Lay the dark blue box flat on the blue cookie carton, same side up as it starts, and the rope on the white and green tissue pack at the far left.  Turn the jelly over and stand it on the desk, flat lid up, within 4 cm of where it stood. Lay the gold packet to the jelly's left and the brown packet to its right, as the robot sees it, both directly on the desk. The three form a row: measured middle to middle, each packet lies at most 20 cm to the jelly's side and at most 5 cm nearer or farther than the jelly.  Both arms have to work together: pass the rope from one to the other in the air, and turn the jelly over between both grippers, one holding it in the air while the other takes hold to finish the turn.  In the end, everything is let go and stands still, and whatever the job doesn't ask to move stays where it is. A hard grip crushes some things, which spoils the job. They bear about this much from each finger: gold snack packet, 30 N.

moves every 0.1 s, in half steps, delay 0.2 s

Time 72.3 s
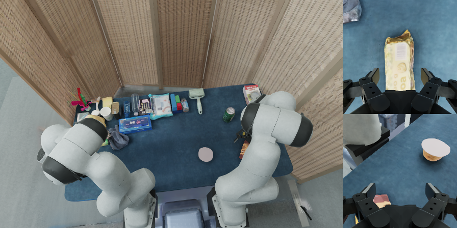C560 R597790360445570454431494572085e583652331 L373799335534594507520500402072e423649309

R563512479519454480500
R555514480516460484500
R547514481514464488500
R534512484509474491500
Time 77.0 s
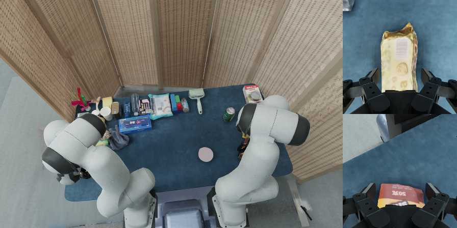C560 R607808347478584451409500541085e581653332 L373808335533594507521500402072e418653316

R505522505502504498460 L498502502500500500487
R504518502500502498460e500512520
R504518502500502498460
R504518502500502498460
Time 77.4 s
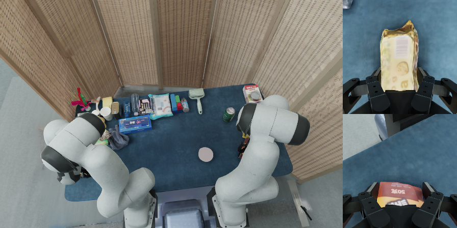C560 R607808348477585452409499542074e581653332 L372809336534594507521500402058e417654317

R504518502
R504518502
R504518502
R504518502
R504496502 L500480500
R504476502 L500458500
R504456502 L500440500
R504438502 L502420500
R502442500 L507426505
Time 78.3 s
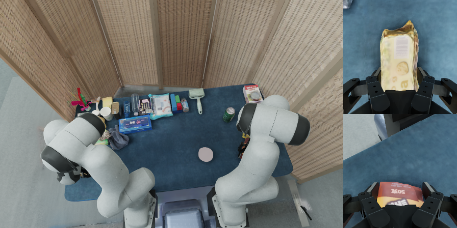C560 R607808348477585452409499542074e581652331 L372809335534594506521499402058e417654317

R498452500 L513438506
R495468495 L520454504
R495478489 L522468499
R495484487 L525474497
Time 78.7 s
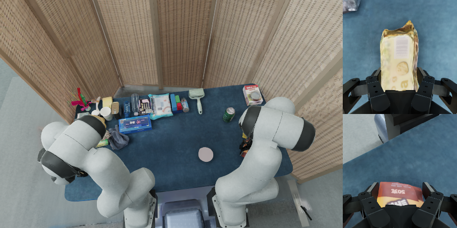C560 R608803349476585454409498542074e582650327 L370803336533594507521500402058e419651313

R496486485 L525474497
R493488489 L520474500
R493490493 L512476503
R494492497 L505482505
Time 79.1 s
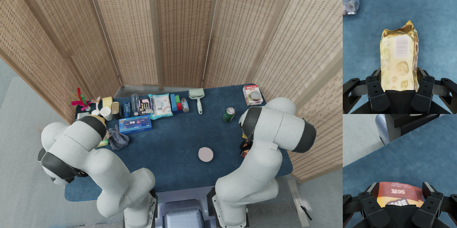C560 R608801349477585452409499542074e582649325 L371802335534594506521498402058e421650312

R498496500 L500490502
hold
L496504500
R504502500 L496506500
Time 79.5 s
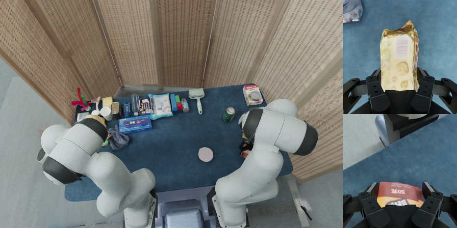C560 R607800348477585453410499543074e582648323 L373799336534594507521500402058e423648308

R504502500 L496506500
R504502500 L496506500
L496506500
L496506500
L496506500
L496506500
L496506500
R500480500 L506486501
R496460498 L516464502
R478440495500490500490 L537448511500506500500
R462426497504482502490 L558430521504510500500
